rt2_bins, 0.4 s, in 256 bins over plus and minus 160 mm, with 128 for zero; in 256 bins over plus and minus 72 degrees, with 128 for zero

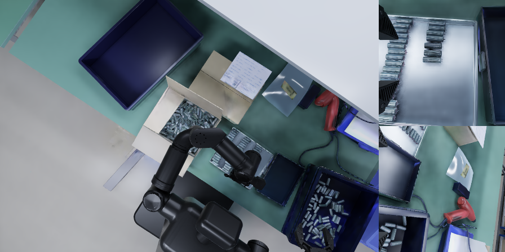R 260 -445 290, 74 32 -59, 39 -92 0, 108. L 320 -62 120, 31 -4 -95, -95 -5 -31, 58. Camera 274 252 1513, 4 3 -100, 55 -83 0

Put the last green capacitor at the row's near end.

0 128 128 128 128 128 128 0 126 128 130 128 128 128 115
